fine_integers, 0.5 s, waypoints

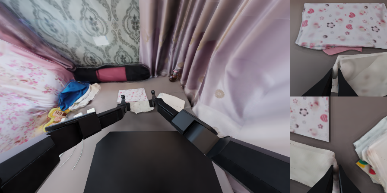R 581 -41 70, 46 16 -88, 24 -97 -5, 9. L 557 204 74, 63 0 -78, 4 -100 3, 9. Base. Camera 221 24 757, 53 1 -85, -1 -100 -1
58116,-4128,7050,-29238,-3311,-7389,862,55707,20412,7447,29444,719,10361,862,0,0,0

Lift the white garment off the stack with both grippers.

58116,-4128,7050,-29238,-3311,-7389,0,55616,20814,7262,29473,724,10343,0,47,-7,0
